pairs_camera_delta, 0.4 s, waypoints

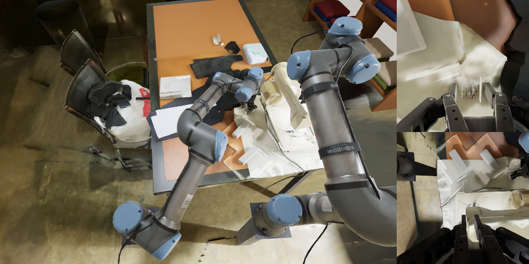R 428 -134 858, 1 54 84, -11 -83 54, 15. L 305 -143 1346, 2 54 84, -51 -72 47, 49. Camera 1074, -2 -54 -84

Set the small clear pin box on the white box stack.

R: position x=+0 y=+0 z=+0 rotation rx=-0.1 ry=-0.1 rz=+0.0 grip=+1 | L: position x=+1 y=-1 z=+0 rotation rx=+0.1 ry=+0.0 rz=-0.1 grip=-4
